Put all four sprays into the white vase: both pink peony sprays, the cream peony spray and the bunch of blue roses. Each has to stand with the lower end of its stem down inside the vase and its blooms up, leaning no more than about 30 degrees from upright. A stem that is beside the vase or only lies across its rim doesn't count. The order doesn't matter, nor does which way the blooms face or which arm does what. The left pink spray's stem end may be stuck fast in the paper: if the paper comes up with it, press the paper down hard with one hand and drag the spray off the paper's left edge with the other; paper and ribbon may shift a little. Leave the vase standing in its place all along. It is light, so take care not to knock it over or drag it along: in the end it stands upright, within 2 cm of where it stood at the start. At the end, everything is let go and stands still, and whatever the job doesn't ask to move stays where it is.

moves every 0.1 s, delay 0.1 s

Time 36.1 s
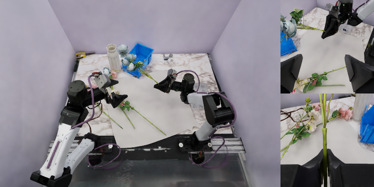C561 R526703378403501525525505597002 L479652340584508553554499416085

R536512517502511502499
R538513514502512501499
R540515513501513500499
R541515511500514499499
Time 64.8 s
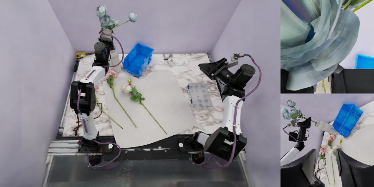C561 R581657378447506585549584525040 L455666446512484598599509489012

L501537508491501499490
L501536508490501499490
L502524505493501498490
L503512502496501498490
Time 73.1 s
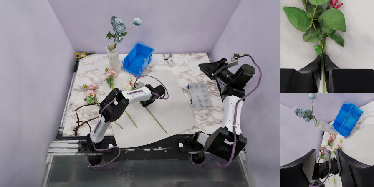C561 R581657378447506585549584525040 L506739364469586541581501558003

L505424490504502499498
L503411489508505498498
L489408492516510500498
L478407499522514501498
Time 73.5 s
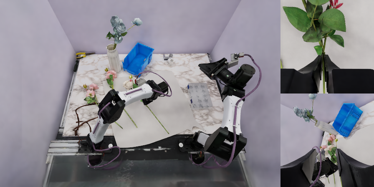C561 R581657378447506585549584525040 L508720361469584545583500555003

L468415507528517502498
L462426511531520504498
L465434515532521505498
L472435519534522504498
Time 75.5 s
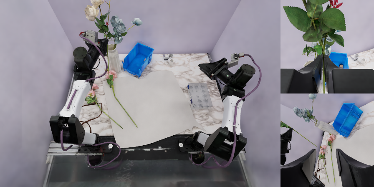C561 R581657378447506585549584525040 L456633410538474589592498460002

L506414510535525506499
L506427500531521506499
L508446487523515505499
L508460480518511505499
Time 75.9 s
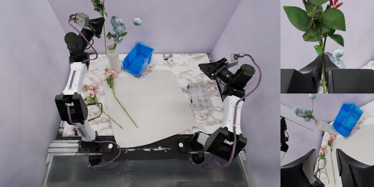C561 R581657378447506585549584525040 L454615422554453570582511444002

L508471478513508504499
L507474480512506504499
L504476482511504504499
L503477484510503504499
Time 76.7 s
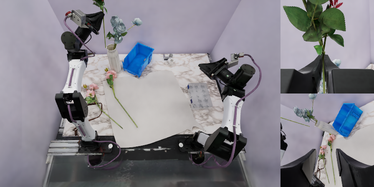C561 R581657378447506585549584525040 L456608417560448561578521441002

hold
hold
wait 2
L492501508499501496499
L485502515498503492499
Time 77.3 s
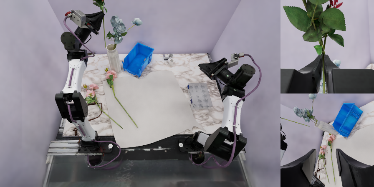C561 R581657378447506585549584525040 L456607417561448560577521440002

L478504524497504489499
L474512532495506486499
L474516536493507485499
L474513534493508483499
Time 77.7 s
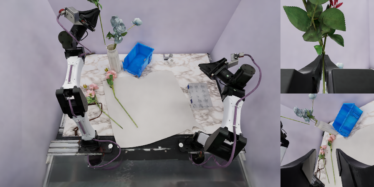C561 R581657378447506585549584525040 L450607423558443559577514438002

L477508528494507484499
L479504522496506485499
L486502513497503489499
L492501508498502492499
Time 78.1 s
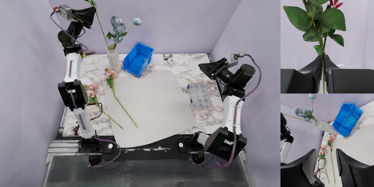C561 R581657378447506585549584525040 L442609431554439558573500432002

L496514506498500495499
L498526507499500496499
L498540509498499497499
L499550511497499496499
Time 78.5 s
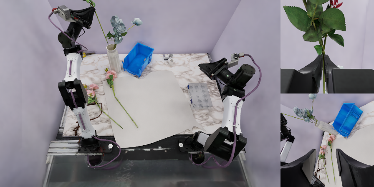C561 R581657378447506585549584525040 L442613431554438557572499431002

L500553510497499496499
L502551507499499497499
L503556508499499497499
L504562510499499496499
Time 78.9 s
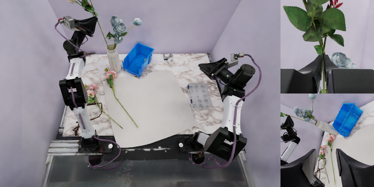C561 R581657378447506585549584525040 L441626433553439559572496431002

L504569514497498496499
L505574516496499495499
L507571516495499495499
L508566514495499495499
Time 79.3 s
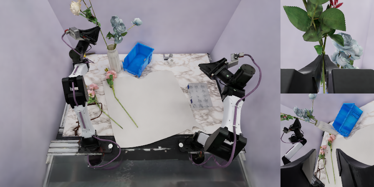C561 R581657378447506585549584525040 L442645436551439561573492432002

L509559513494499496499
L511554513494499498499
L512549513493500499499
L512547514492500501499
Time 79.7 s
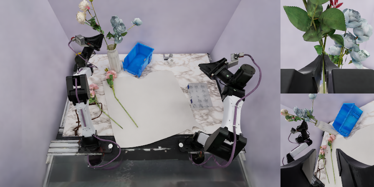C561 R581657378447506585549584525040 L443658439550441563572488432002

L512546514491499502499
L512545515491499503499
L511538512492499503499
L510533509493500502499
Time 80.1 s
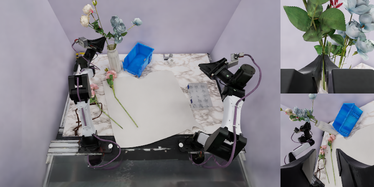C561 R581657378447506585549584525040 L445664442551444566572485432002

L508526507494500502499
L507522505495500502499
L507521504496500502499
L508521504496500502499
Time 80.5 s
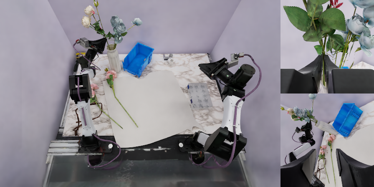C561 R581657378447506585549584525040 L445666443551446567572484433002

L508520504496500501499
L506518503496500501499
L503512502497500500499
L499504500
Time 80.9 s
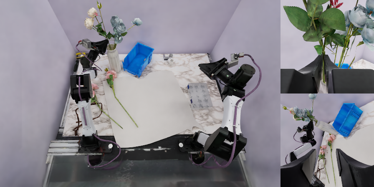C561 R581657378447506585549584525040 L448671444552449569572483433002

L497499499
L498497499
L498496499
L499496499
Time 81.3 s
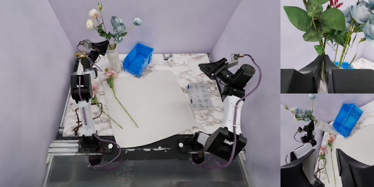C561 R581657378447506585549584525040 L448672444552449569572482433002

L499496499
L499496499
L499496499
L500496499
L500496499
L500496499
L499497499
L500497499
L500497499
L500497499
L500498500
hold
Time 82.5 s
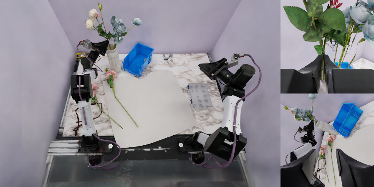C561 R581657378447506585549584525040 L448672443552449569572483433002

L500498500500500500527
L499498500500500500527
L499498500500500500522
hold
hold
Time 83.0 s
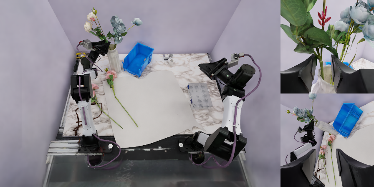C561 R581657378447506585549584525040 L448672443552449569572483433028

hold
hold
L492498489497500503500
L484497479494500505500
L474497466490500508500
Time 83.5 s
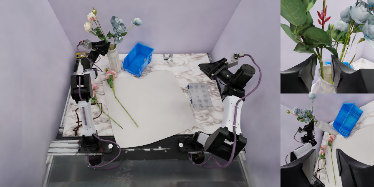C561 R581657378447506585549584525040 L447673442552451570572481434028

L467490458489500511500
L461489448485501515500
L459495441481502518500
L470509442474500517512
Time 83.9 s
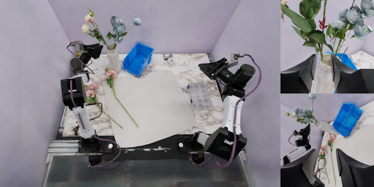C561 R581657378447506585549584525040 L436668430553462576575481437028

L481522446468497515512
L500538457463494510509
L511551465460491507500
L514561470458488504500
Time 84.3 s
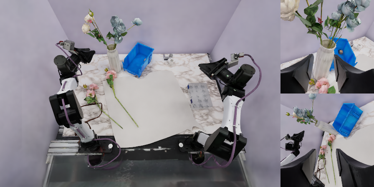C561 R581657378447506585549584525040 L429663412551489585582478448039

L516568471457485503500
L514567469457483504500
L512563467457482504500
L510557465458481505500
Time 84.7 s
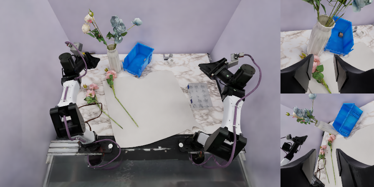C561 R581657378447506585549584525040 L436675405539522590589465470039

L510551464460481505500
L509541464462481506500
L509533464464481506500
L509529463465480505500
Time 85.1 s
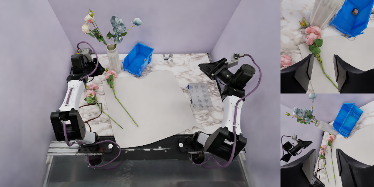C561 R581657378447506585549584525040 L441688396522556580594465499039

L509530462465479505500
L509535462464479504500
L509539462462479504500
L509540461461478504500
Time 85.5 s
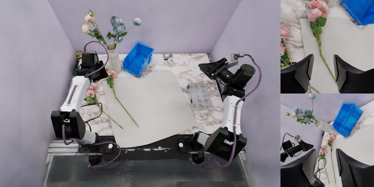C561 R581657378447506585549584525040 L446694387507578563593473523039

L511537459462478504500
L515541458463479504500
L518546457463479505500
L521556464470483504500
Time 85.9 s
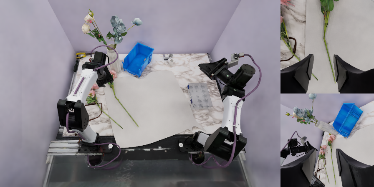C561 R581657378447506585549584525040 L450703380496592538589486544039

L523562472476486504500
L520556481485490503500
L516551487490492502500
L509535493494495501500
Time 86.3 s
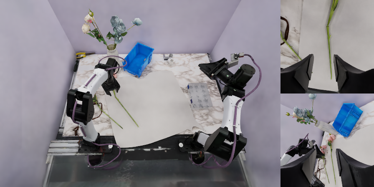C561 R581657378447506585549584525040 L458720372490598516583500555039

L504521497497496501500
L501512497498498501500
L500511495497498501500
L499511492495499502500
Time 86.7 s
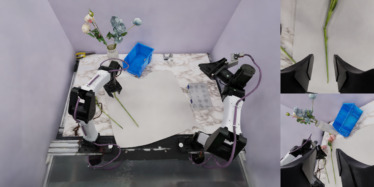C561 R581657378447506585549584525040 L459723374490598517582499557039

L499510491495499502500
L499509492495500502500
L498508492495500501500
L498505494496500501500
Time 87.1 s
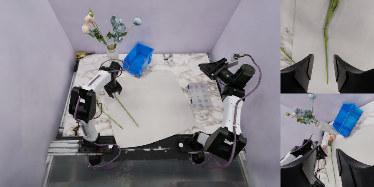C561 R581657378447506585549584525040 L460725373489598515581500558039

L498502495
L499500497
hold
hold
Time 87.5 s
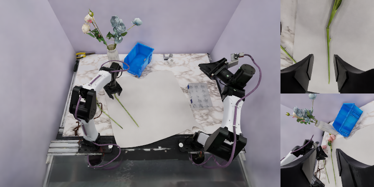C561 R581657378447506585549584525040 L459725371488598513581503558039

hold
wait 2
L502512504501499500500
L504525508501497500500
L504537510501497500500
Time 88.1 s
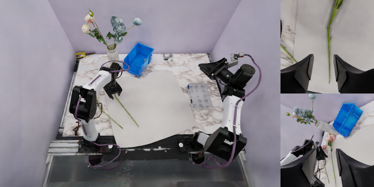C561 R581657378447506585549584525040 L459726371488599512581503558039

L504544512502497499500
L503539513503498499500
L502533515505499499500
L502519515506499498500
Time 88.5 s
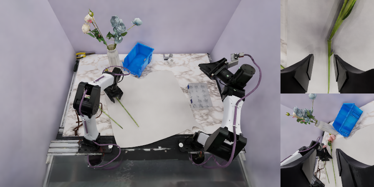C561 R581657378447506585549584525040 L459740371486599507580507560039

L502512513506500498500
L503511513506500498461
L503511513506500498461
L500510510504500500474
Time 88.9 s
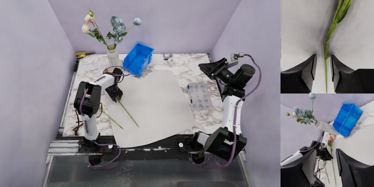C561 R581657378447506585549584525040 L461740374490599511580501560004

L495510504
L495510504
L495510504
L498495499
L501481495
L505461490502500503497
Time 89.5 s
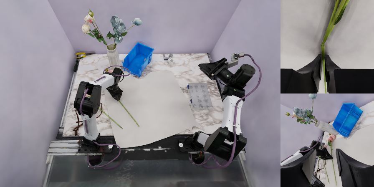C561 R581657378447506585549584525040 L461740374490599511580501560004

L508441485502500503497
L511421485506502502497
L513405491512504500497
L505403495520507501496
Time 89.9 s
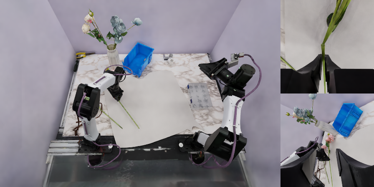C561 R581657378447506585549584525040 L464726369487598513581503558005

L497408496524511503496
L490419499528514506496
L486426505531517507496
L485430510533519508496
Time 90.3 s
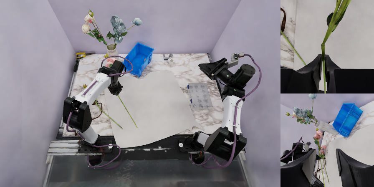C561 R581657378447506585549584525040 L463704368487592536587493550005

L485434512534520508496
L486436514535520509496
L488436516536521509496
L489432518537521508496
